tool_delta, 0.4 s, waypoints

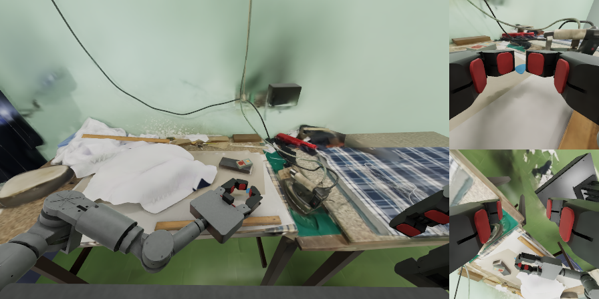R 420 391 156, -12 99 8, -61 -1 -79, 106. L 124 550 479, 68 19 70, 71 4 -70, 2. Base. Camera 608, 0 58 82, 100 0 0

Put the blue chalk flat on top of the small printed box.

R500501500500500500500 L520498498501502501498 B500500500
